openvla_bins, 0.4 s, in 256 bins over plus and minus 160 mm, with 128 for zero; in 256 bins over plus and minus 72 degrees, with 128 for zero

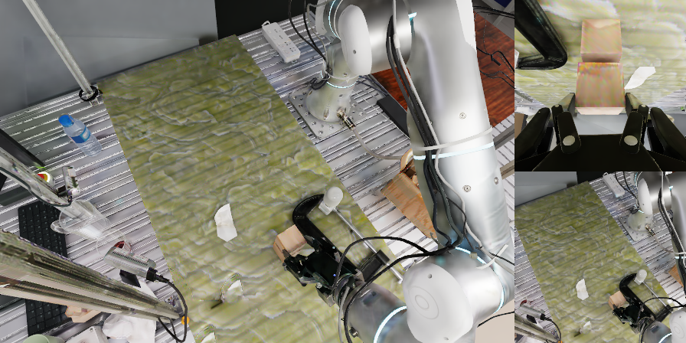R 99 193 776, -42 -24 88, -84 47 -27, 59. Camera 894, 4 -45 -89

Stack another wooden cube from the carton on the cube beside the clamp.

128 132 134 128 130 127 49
